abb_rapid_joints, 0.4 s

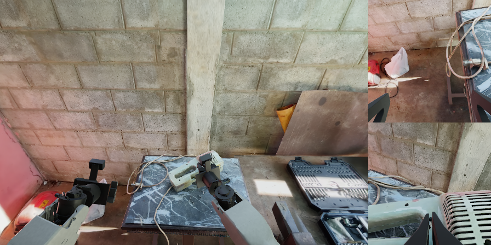R joints -13 -12 30 90 -14 -19 -7, 694 2 94, 90 36 -23, 38 -92 8, 4. L joints -7 41 -2 -118 48 54 -26, 560 366 139, 76 8 -64, -3 -99 -17, 89. Torso joints -59. Base. Camera 154 60 708, 82 1 -58, 1 -100 -1
T_ROB_R: MoveAbsJ [-13.0,-12.3,30.2,90.1,-14.0,-19.3,-6.8], vmax, fine, tool0;
T_ROB_R: g_MoveTo 3.8;
T_ROB_L: MoveAbsJ [-7.2,40.5,-2.0,-118.2,48.4,54.1,-26.0], vmax, fine, tool0;
T_ROB_L: g_MoveTo 89.3;
Set_torso [-59.1];
Set_base [0.0,0.0,0.0];

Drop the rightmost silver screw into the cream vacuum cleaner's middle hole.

T_ROB_R: MoveAbsJ [-13.1,-12.2,30.2,89.7,-13.9,-19.1,-6.8], vmax, fine, tool0;
T_ROB_R: g_MoveTo 1.5;
